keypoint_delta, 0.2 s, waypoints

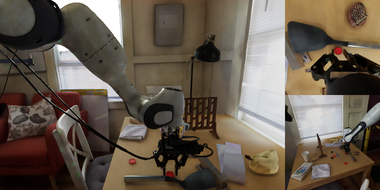R 100 438 508, -1 100 0, -100 -1 -3, 45. Camera 458, -1 22 98, 100 3 0

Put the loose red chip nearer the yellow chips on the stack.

R498481501497500500506500501
